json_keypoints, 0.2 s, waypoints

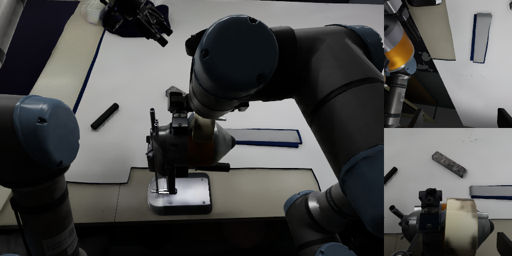R 264 -61 510, 58 -1 -81, -1 -100 1, 88. L 566 21 494, -22 -73 -64, 97 -15 -17, 87. Camera -120 -1 896, 65 -6 -76, -4 -100 5
{"right": {"points": [193.8, -59.3, 608.0, 264.2, -7.3, 509.9, 262.8, -114.9, 510.9]}, "left": {"points": [592.9, 109.5, 571.0, 618.5, 13.6, 484.8, 514.0, 29.2, 503.2]}}

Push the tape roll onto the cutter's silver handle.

{"right": {"points": [171.3, -59.1, 638.9, 241.7, -7.4, 540.5, 240.3, -115.0, 541.8]}, "left": {"points": [592.7, 109.6, 571.2, 618.4, 13.6, 485.0, 513.6, 29.3, 503.3]}}
